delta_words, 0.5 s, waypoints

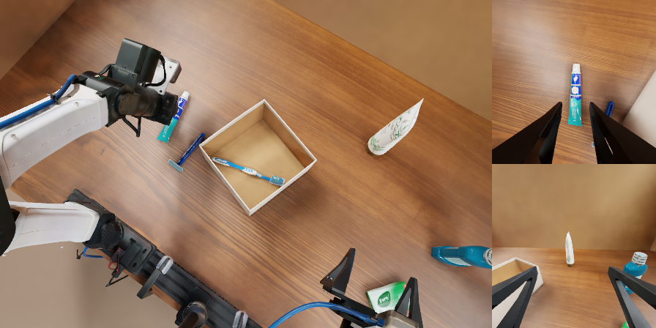R 217 537 -32, 44 -2 90, 90 4 -44, 100. L -188 676 324, 15 92 37, 94 -1 -35, 43. Camera 758, 0 96 26, 100 0 0

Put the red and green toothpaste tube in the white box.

R right 0 L right 6 down 70 away 20 tipnear 1 cw 2 open 9
